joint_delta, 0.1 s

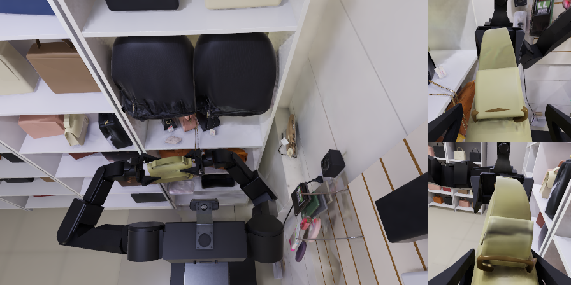R joints -40 10 37 -103 -66 40 52, 334 107 465, -12 99 -12, 99 13 9, 54. L joints 22 -64 -17 104 84 -63 -28, 319 213 466, 10 -99 -14, -99 -9 -6, 84. Camera -140 -46 1446, 51 1 -86, -2 -100 -2

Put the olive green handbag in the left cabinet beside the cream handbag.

R500500500500499501501459 L500500500500500501500458
